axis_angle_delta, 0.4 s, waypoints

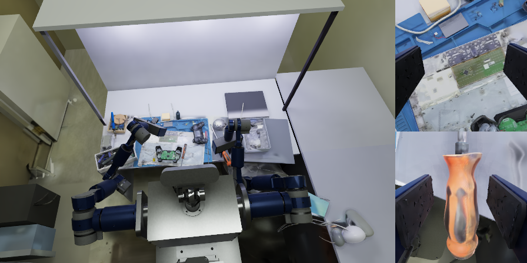R 381 -199 37, 0 0 -100, 29 -96 0, 47. L 529 159 129, 46 -26 -85, -50 -87 -1, 70. Camera -172 -12 1258, 50 -3 -86, -9 -100 -1

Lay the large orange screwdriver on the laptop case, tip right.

right position: 0.0 0.0 -1.2; rotation: 0.10 0.25 -0.96 0.5; gripper: 4.7
left rotation: 0.93 -0.33 -0.14 0.1; gripper: 7.0
